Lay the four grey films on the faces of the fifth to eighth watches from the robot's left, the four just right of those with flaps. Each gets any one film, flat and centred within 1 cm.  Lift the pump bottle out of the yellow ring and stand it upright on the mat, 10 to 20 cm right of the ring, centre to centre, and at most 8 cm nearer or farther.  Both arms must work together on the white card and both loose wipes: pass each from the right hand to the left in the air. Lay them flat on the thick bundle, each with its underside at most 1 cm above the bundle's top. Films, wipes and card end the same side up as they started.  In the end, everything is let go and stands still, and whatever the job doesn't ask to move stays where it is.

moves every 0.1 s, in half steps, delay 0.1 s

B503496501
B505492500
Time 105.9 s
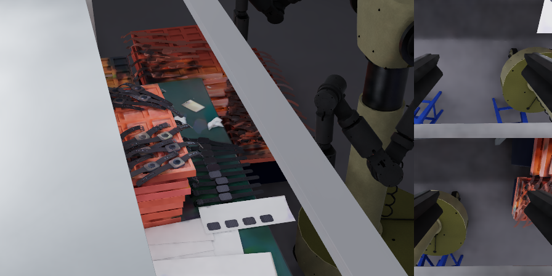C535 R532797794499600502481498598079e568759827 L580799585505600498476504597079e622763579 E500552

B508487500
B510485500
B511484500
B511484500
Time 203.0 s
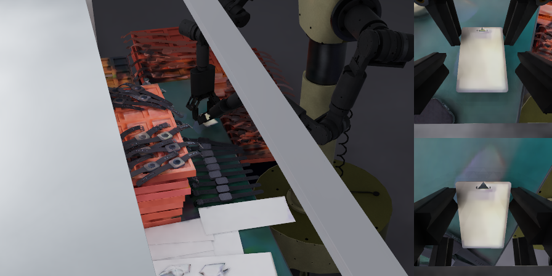C535 R496832752500600500583500556054e532755811 L500830745461571559583499556069e592784657 E500552

R498496500 Le494496492
hold
hold
hold
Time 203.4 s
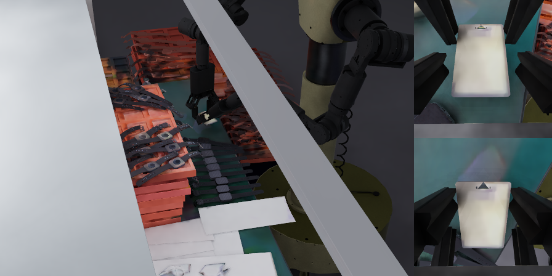C535 R495831751499600500583501556054e530754812 L500831746461571559583500555069e591784657 E500552

L500498500500500500495
L498496498500500500495
L498498498500500500495
L500500500500500500495
L500500500500500500495
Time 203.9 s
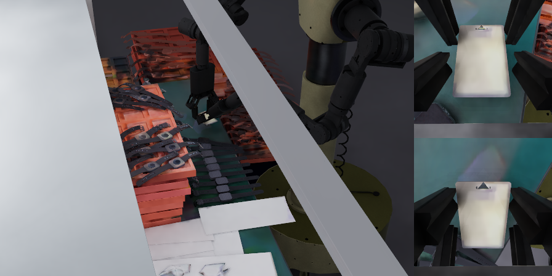C535 R495831751499600500583501556054e530754812 L499830746461571559583500555064e591784656 E500552

L500500500500500500495
L500500500500500500495
L500500500500500500495
L500500500500500500495
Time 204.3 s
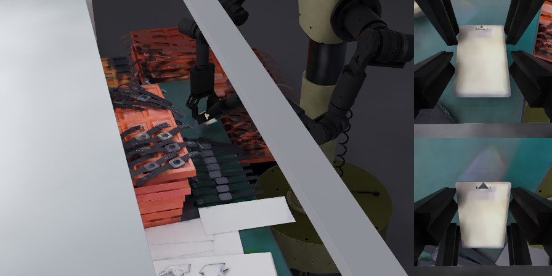C535 R495831751500600500583501556054e530754812 L499830746461571559583500555057e591784656 E500552

L500500500500500500495
L500500500500500500495
L500500500500500500495
L500500500500500500495
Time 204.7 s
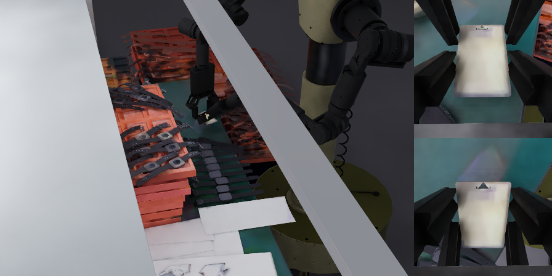C535 R495831752500600500583500556054e530754812 L499830746461571559583500555053e591784656 E500552

L500500500500500500507
R500500500500500500513
R500500500500500500513
R500500500502502500511
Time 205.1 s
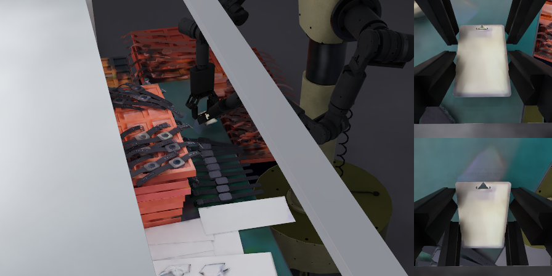C535 R495831752500600500583500556059e530754812 L499830746461571559583500555053e591784656 E500552

hold
hold
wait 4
R494492509 L507500487
R490486518 L516500473
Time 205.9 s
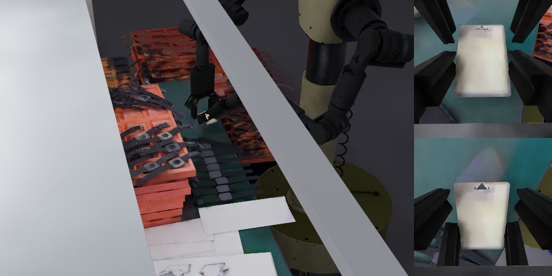C535 R496831752500600501584500555064e529754813 L500830745461570559584501555053e592784654 E500552

R475472537 L528498441500502500500
R465462554 L536500412500504500500
R463466553 L530500386498508500500
R469474546 L519496377498510500500
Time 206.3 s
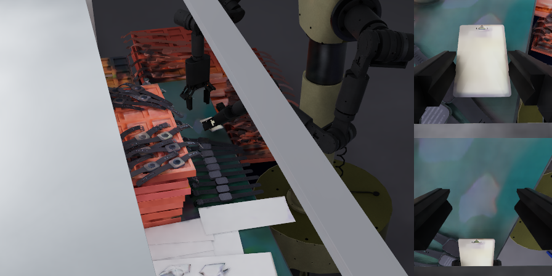C535 R489824762500600501584500555064e526753818 L507830728463571560586500552053e597784640 E500552

R481482531 L517496371500510500500
R487488520 L519496371500510500500
R494496509 L519496371
L518496375500496498500
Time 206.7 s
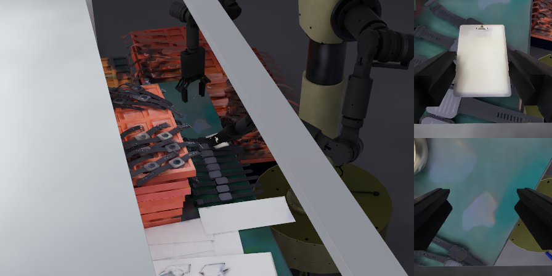C535 R486821766500600501584500555064e524753822 L510829704467571562589501546053e602778621 E500552

L520498375500488498500
L523502372500484500500
L525504372500482500500
L525502372498482498500
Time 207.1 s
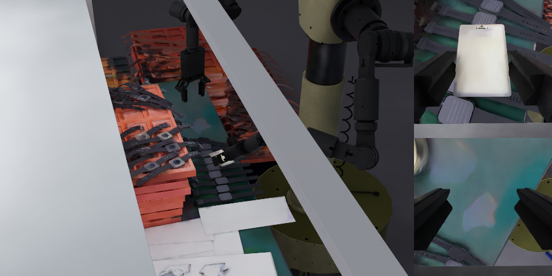C535 R486821766500600501584500555064e524753822 L514828676462571560584501554053e614771606 E500552

L526502375498484498500
L524500374500484500500
L525502372500480500500e562476479
L524502374500478498500e558482488
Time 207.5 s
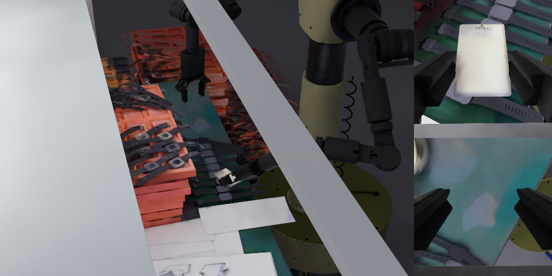C535 R486821766500600501584500555064e524753822 L519828645453571553575501566053e630763597 E500552

L524498374499468496500
L525498372499456496500
L524498374499456496500
L526500375497456495500
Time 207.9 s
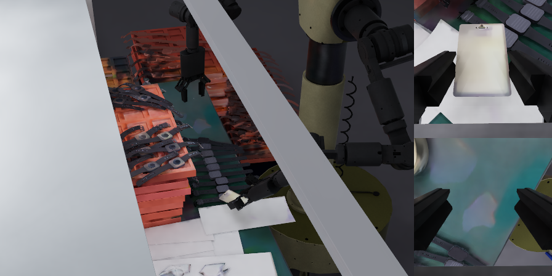C535 R486821766500600501584500555064e523753822 L523828622444572540557499582053e641760596 E500552

L525500372497456495500e544510522
L524500376497458495500e531518525
L526498377497456495500
L527498373497454495500
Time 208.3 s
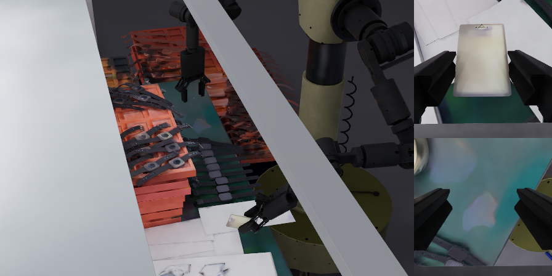C535 R486821766500600501584500555064e523753822 L528827594436575518526499596053e650761599 E500552

L523498380499458496500
L522498384499460496500
L516516420499472496500e488522516
L509534449497484497500e485528519
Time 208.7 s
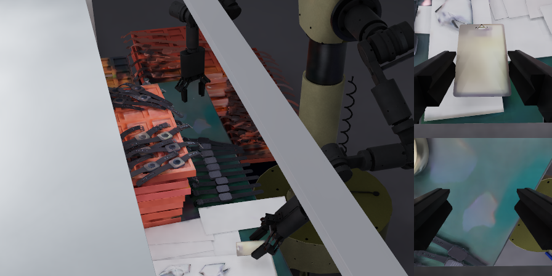C535 R486821766500600501584500555064e523753822 L533827569437577497495500600053e652762601 E500552

L505536479498492500500
L499530496
L500526502
L500520500
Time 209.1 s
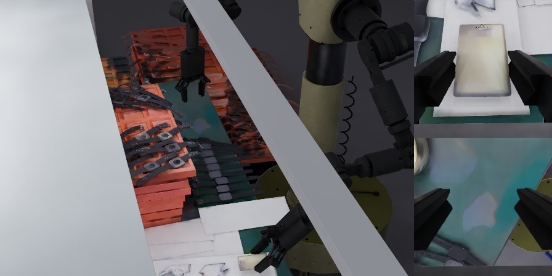C535 R486821766500600501584500555064e523753822 L534834564437578493489501599053e651766604 E500552

L500510500
hold
hold
hold
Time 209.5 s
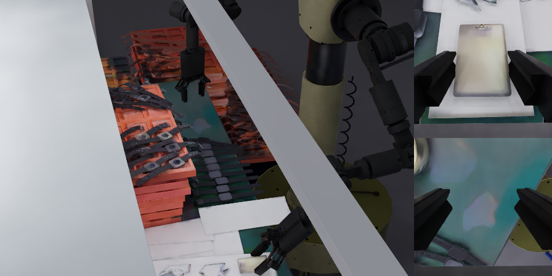C535 R486821766500600501584500555064e523753822 L534836564437578493489501599053e650767605 E500552

L500500500502500500517
L500500500500500500517
L500500500500500500514
L500500500500500500505
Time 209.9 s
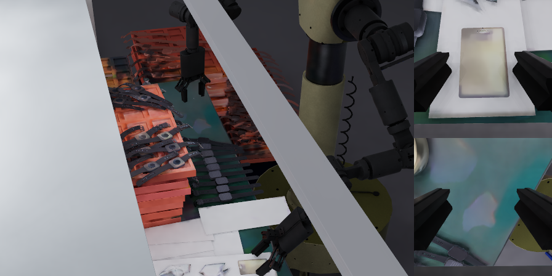C535 R486821766500600501584500555064e523753822 L534836564437578493490501599068e650767605 E500552

hold
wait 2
L508490500
L516480502
L532460503
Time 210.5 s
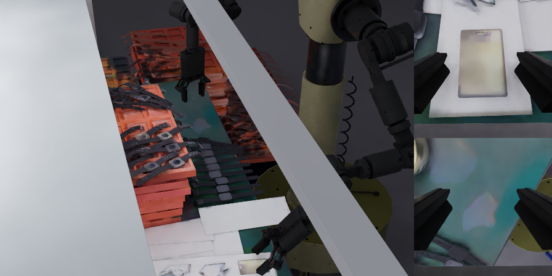C535 R486821766500600501584500555064e523753822 L536834564437577493490501599068e653766605 E500552

L548444505
L544448504
L538456502
L526470502
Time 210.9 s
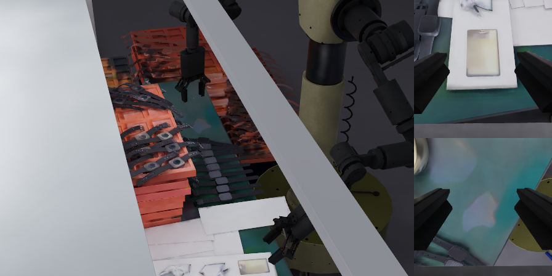C535 R486821766500600501584500555064e523753822 L543824565437577493490501599068e659763605 E500552

L516482502
L508492502e501506506
Le495508505
hold
